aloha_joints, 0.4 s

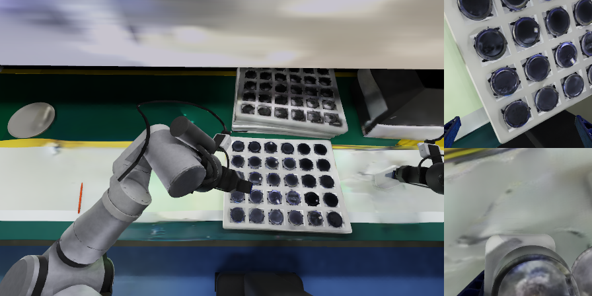R joints -5 -63 6 -107 -49 69 -55, 367 -429 78, 41 -9 -91, -23 -97 -1, 52. L joints -24 61 -11 -126 80 87 59, 307 167 189, 13 -43 -89, -33 -87 37, 103. Camera 152 199 740, 44 -1 -90, 0 -100 1
[-0.412, 1.062, -0.190, -2.207, 1.401, 1.512, 1.036, 1.00, -0.096, -1.095, 0.112, -1.871, -0.848, 1.210, -0.959, 0.51]

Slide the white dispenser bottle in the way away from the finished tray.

[-0.412, 1.063, -0.191, -2.207, 1.402, 1.511, 1.036, 1.00, -0.165, -1.126, 0.087, -1.615, -0.975, 1.128, -1.172, 0.36]
